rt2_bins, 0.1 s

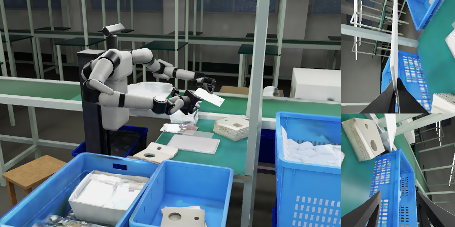R 492 -90 277, 44 86 -25, 39 7 92, 43. L 481 170 249, 47 -85 -22, -34 5 -94, 1. Camera 934 -1643 812, -33 88 -34, 94 35 0

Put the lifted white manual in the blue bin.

0 129 131 128 130 129 130 130 138 109 128 123 131 126 255
